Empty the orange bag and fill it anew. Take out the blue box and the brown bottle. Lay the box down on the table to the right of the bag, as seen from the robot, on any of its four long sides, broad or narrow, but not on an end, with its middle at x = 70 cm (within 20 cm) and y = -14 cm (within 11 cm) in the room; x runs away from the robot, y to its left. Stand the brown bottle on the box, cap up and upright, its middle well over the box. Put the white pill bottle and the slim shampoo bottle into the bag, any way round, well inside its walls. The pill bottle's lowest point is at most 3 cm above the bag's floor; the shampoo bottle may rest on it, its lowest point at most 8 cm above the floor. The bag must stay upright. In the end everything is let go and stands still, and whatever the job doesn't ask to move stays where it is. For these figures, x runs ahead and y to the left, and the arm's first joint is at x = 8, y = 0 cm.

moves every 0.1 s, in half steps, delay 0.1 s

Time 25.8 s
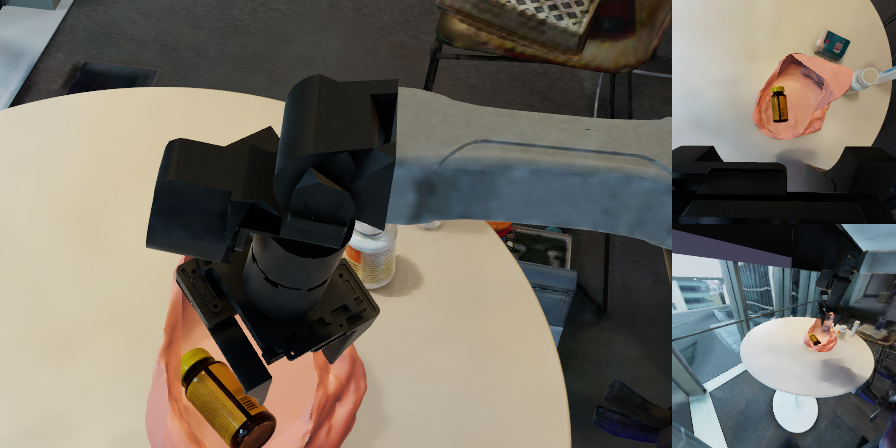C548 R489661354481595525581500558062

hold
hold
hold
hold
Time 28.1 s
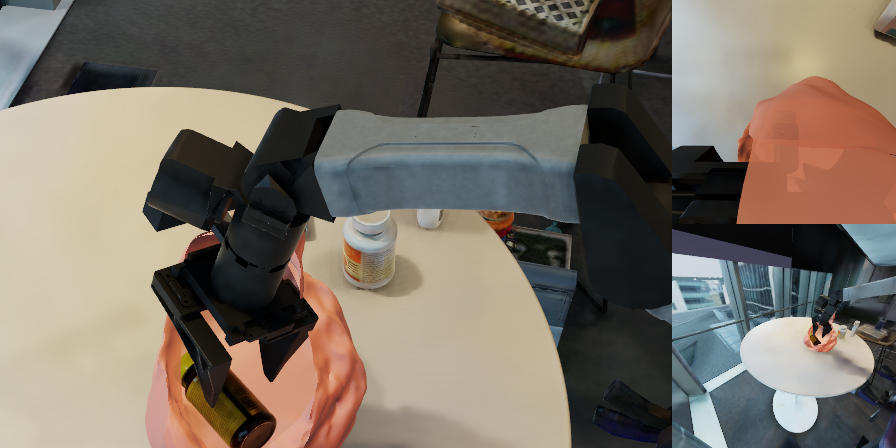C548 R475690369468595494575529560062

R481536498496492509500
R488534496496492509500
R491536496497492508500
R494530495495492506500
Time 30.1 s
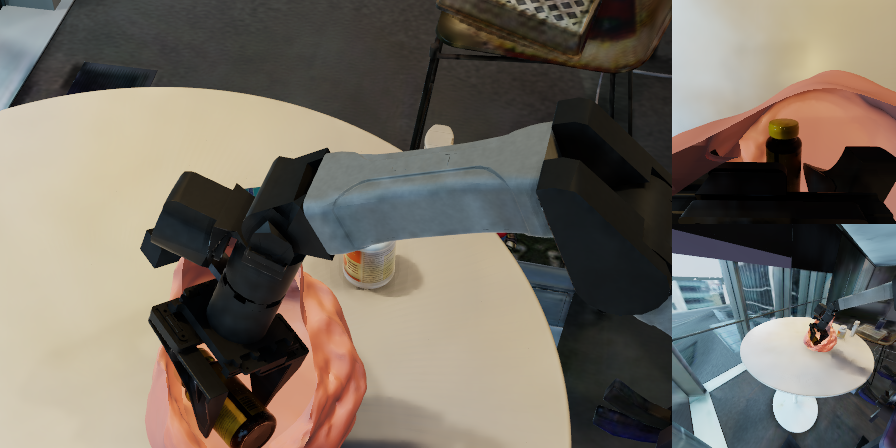C548 R472701368465593490571533562062

R496496502
R496496502
R496496502
R498496503
R500498500
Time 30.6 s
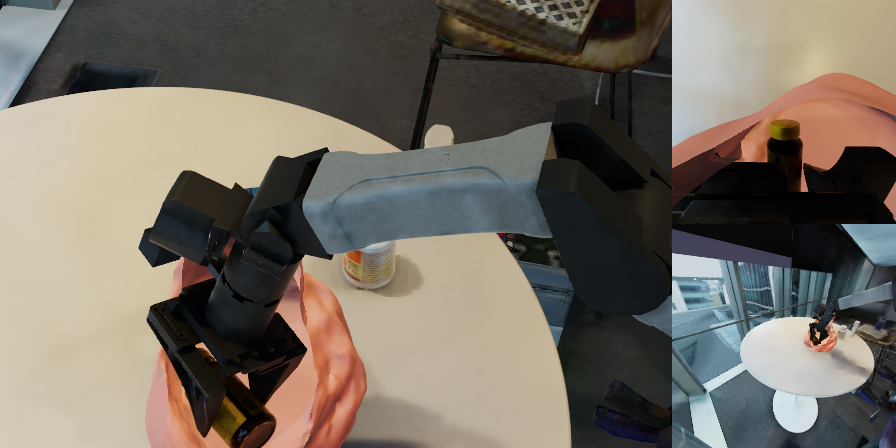C548 R472701369464593490571534562062

hold
hold
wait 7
R503502500500502500460
R503502500500502500460
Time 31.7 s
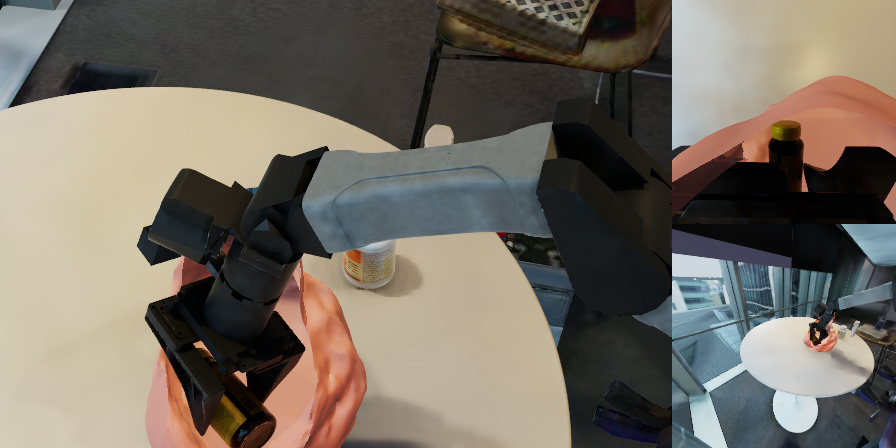C548 R472701369464593491571534562057

R503502500500502500460
R504502501501502498460
R504502501501502498460
R504502501501502498460
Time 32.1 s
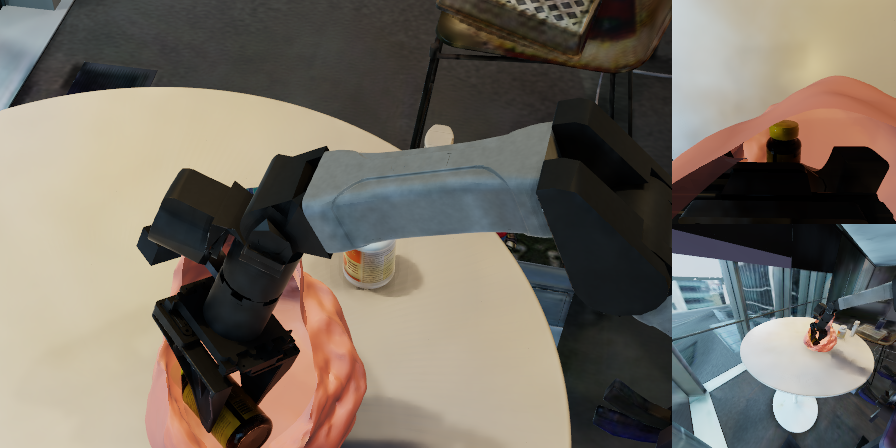C548 R471701369464593490571534562046

R506496499
R508492499
R512476497
R519460494
R524430491500498503490
R527402490502496507490
R523362492505490516490
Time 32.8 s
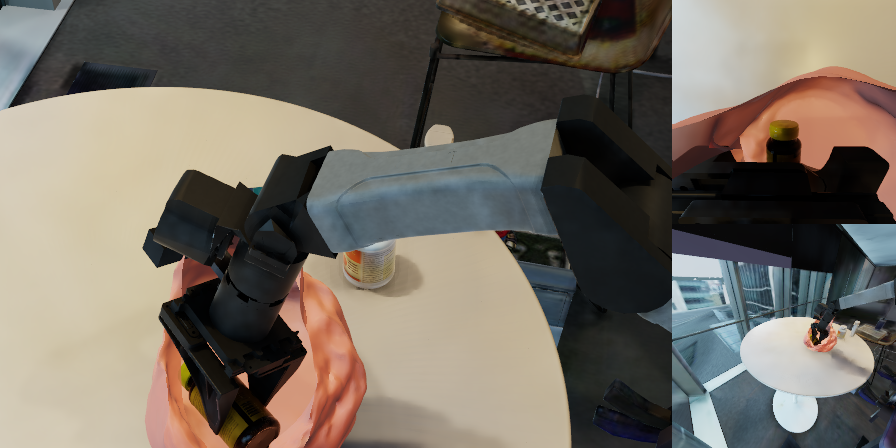C548 R474700368466593490571533562046

R511330496511486528490
R500354500511486528490
R498350499512480531490
R504354498513476532490
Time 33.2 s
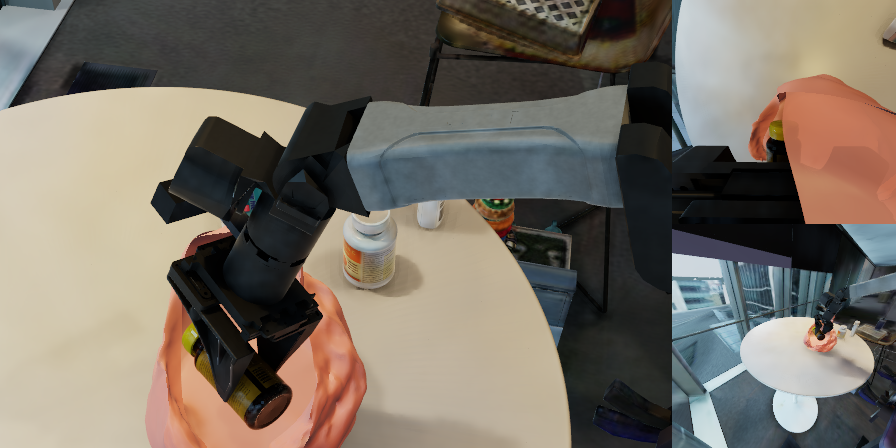C548 R476683367459591492567536565046

R506354502514470538490
R502342507515466546490
R499354522515462551490
R493378542518462553490
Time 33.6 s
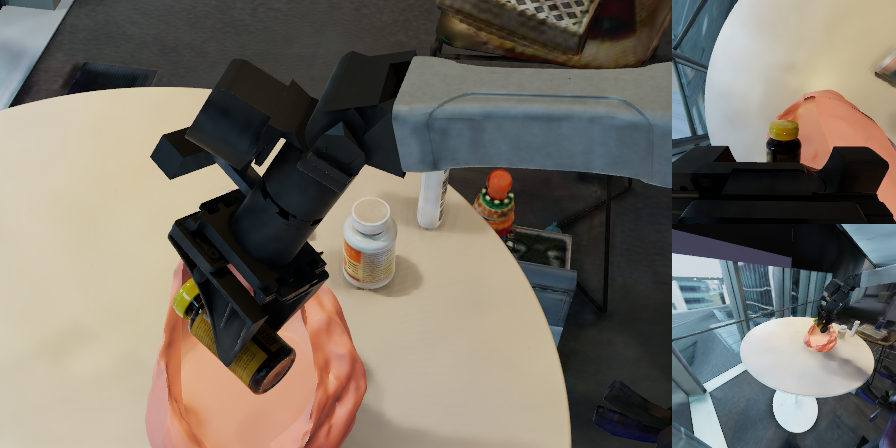C548 R477668367449586492554539575046

R488420566518462553490
R486448579519462554490
R480462584521460558490
R474458585522458564490
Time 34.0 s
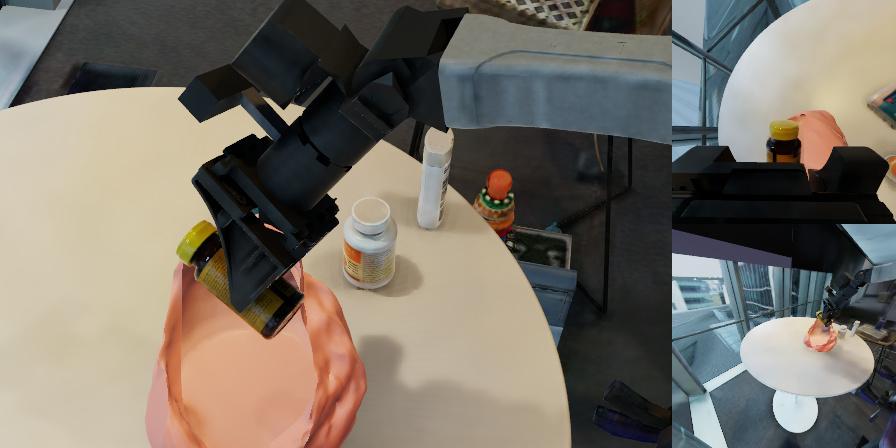C548 R479664377438577488537543583046

R469440559521464558490
R463434560523464560490
R463440563525460561490
R471450546520466550490
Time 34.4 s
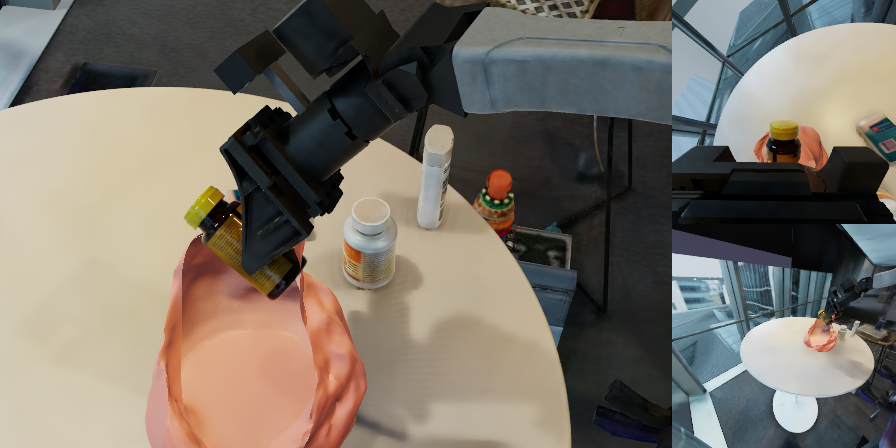C548 R478664388426565483518543589046

R478468563520468550490
R479488572520466550490
R479494552516470539490
R483500560517468540490
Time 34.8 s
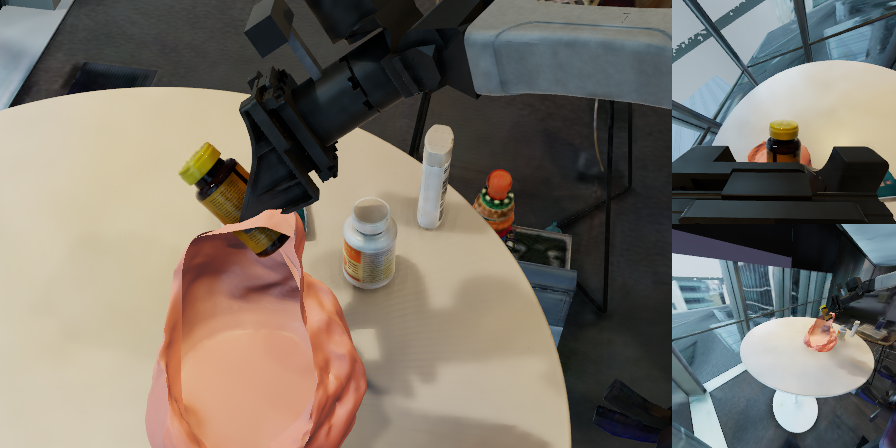C548 R476662398417552478499538592046

R481492566521464546490
R477476550519470544490
R477470568523470550490
R475460576527466555490
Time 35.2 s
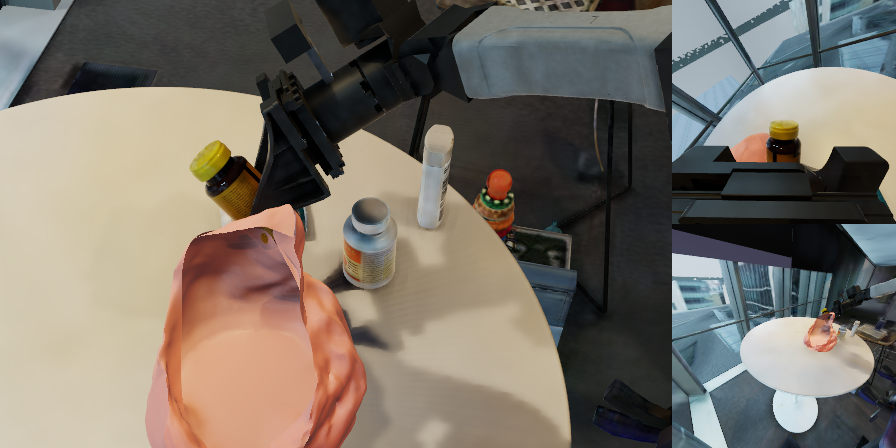C548 R476669406415543470486536592046

R475452561526470549490
R479460569526468549490
R485466571526466552490
R483476577527464555490
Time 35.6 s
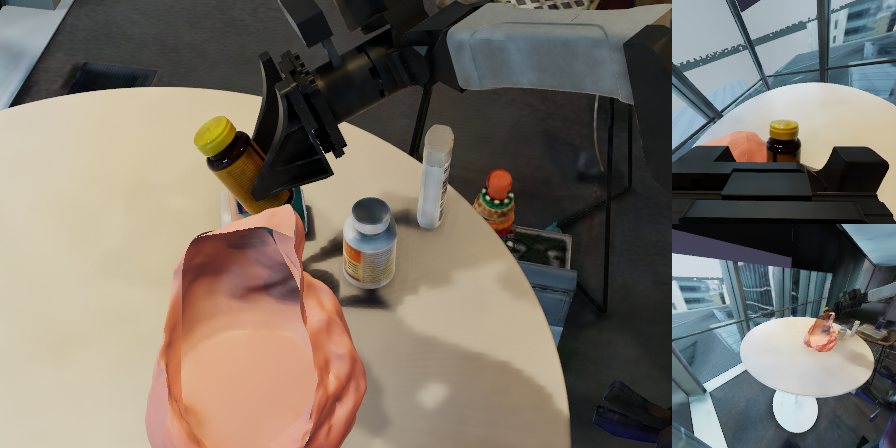C548 R474669416412531463471527592046

R491496576525464551490
R496512562521468546490
R497518548520472540490
R500524523515476531490
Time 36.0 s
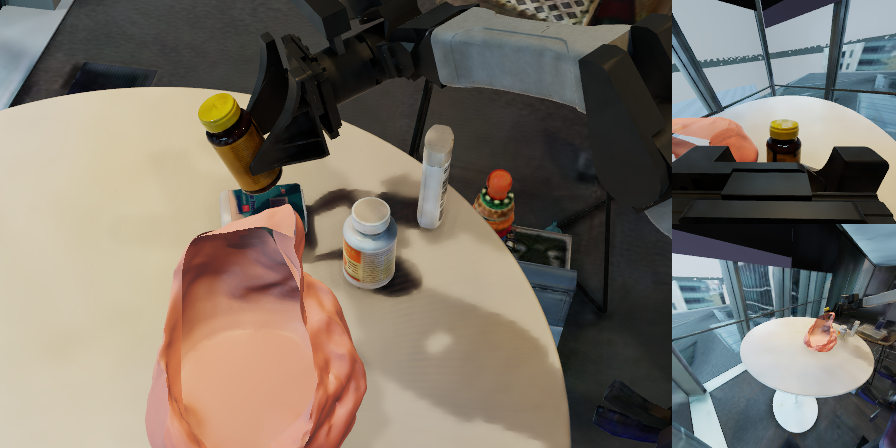C548 R472675429413518455457514589046

R496518515515482526490
R497510510515486524490
R496490512516490522490
R495488514516492522490
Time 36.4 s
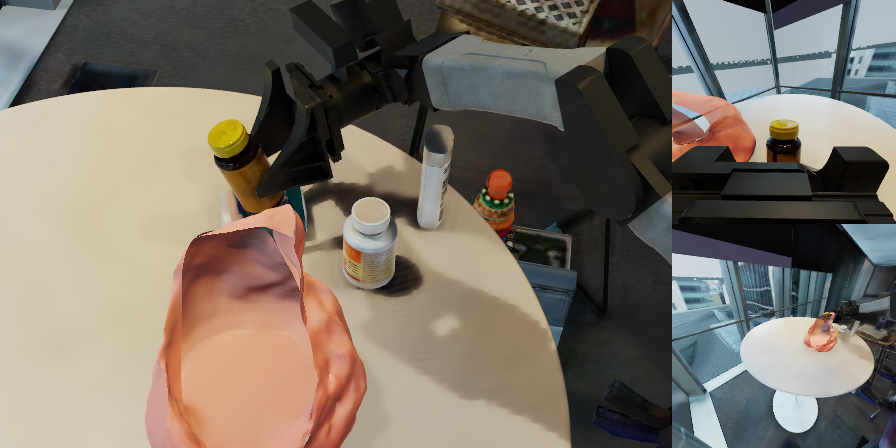C548 R472684429415514450451512586046

R498492513514492521490
R499500512512492517490
R501510508508494513490
R502514507507494510490
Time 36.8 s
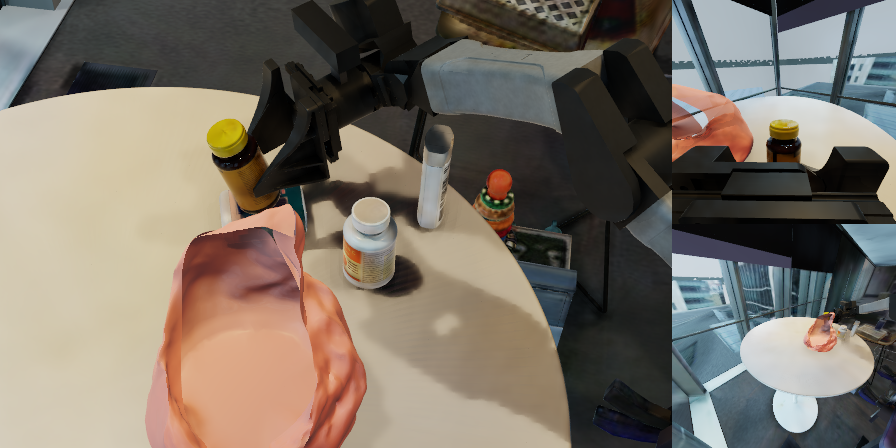C548 R471684430415512449449506586046

R503506510507494510490
R503510510506496509490
R503514510506496509490
R503512510504498508490
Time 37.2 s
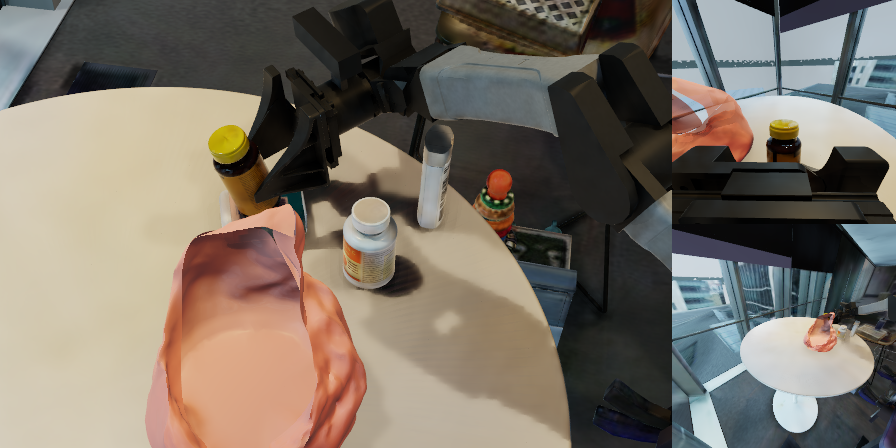C548 R471685430415511448448504585046

R503512510504498505490
R503512510
R504512508
R504512508
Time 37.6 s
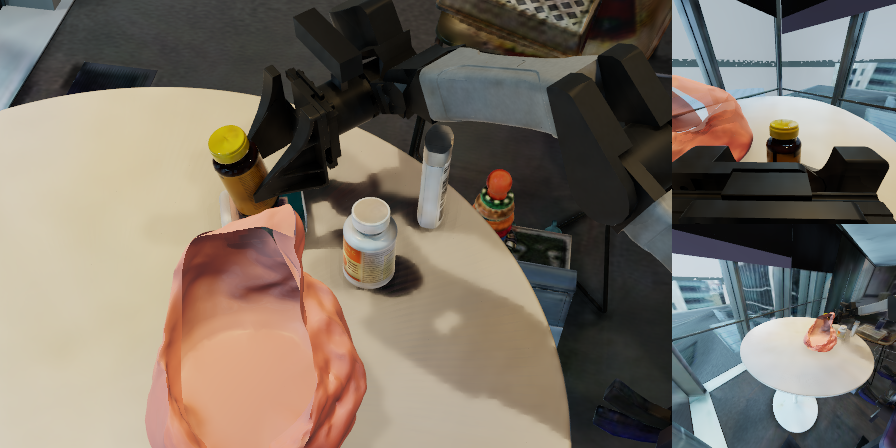C548 R471685430416510448447503585046

R504512508
R504512508
R502512507
R502510507
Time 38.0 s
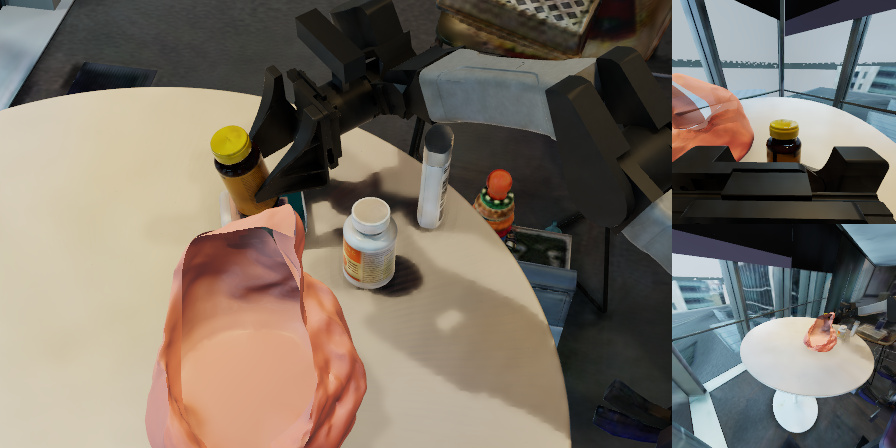C548 R471686430416509446446501584046

R502510507
R502510507
R502510507
R502510507
R502508504
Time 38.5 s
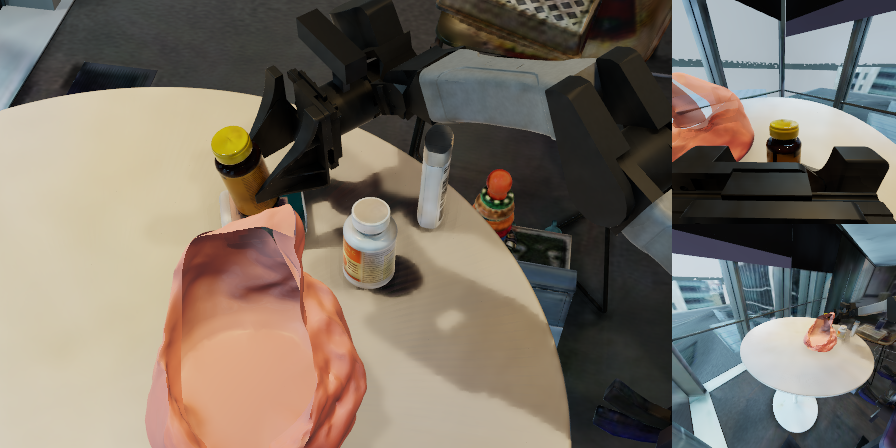C548 R472686430417509446445501584046

R502508504
R502508504498504499526
R502508504498504499526
R502508504498502499525
R498494496497498500507
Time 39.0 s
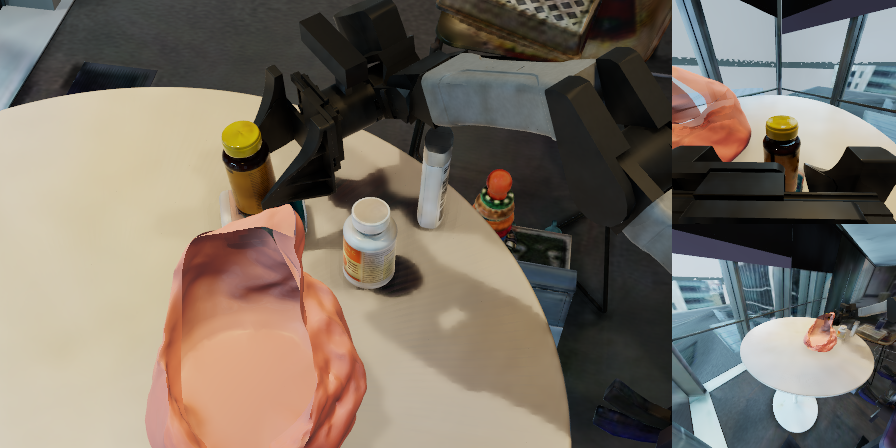C548 R472689432415510449449502586068

R491470486502494504500
R488454483502492507500
R488454486504492508500
R495452494504494508500
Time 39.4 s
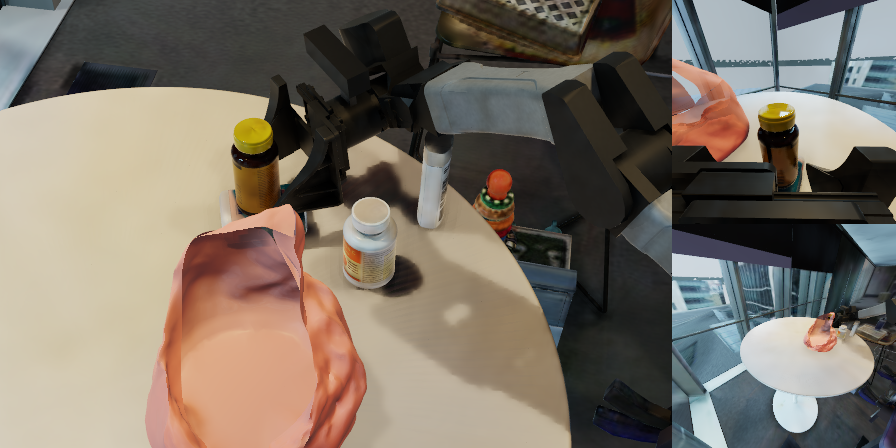C548 R473693433414511450450504587071

R496446495504494508500
R503434500505494506500
R509422504505494506500
R518398509506498505500
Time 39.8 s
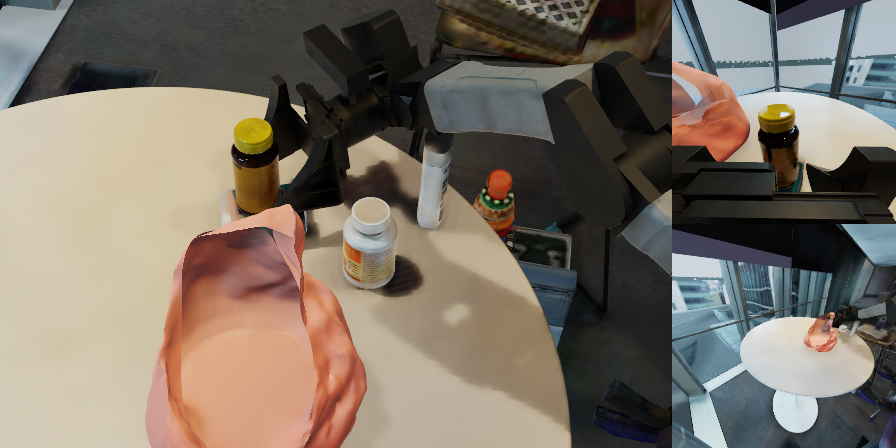C548 R474692433414511450450506586071

R524384508506498505500
R529364511507504500500
R533350519510510497500
R535350516510518490500
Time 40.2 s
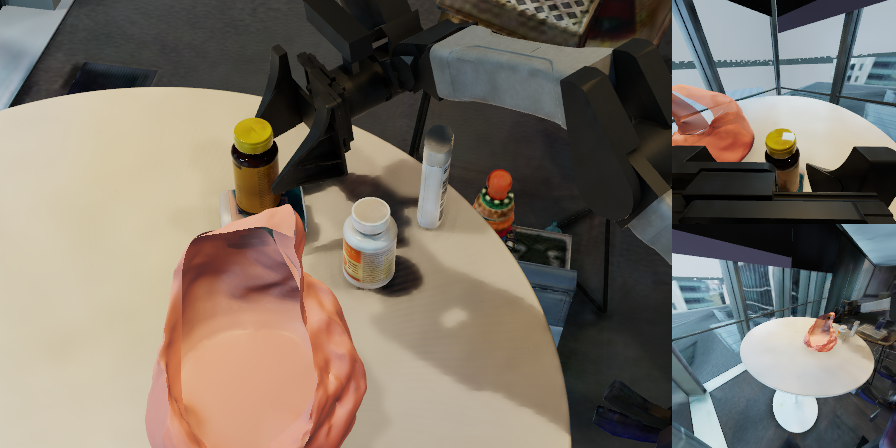C548 R475680433415513449450507586071

R534358511510526483500
R536386502511532476500
R540418493505536469500
R546464482500538463500
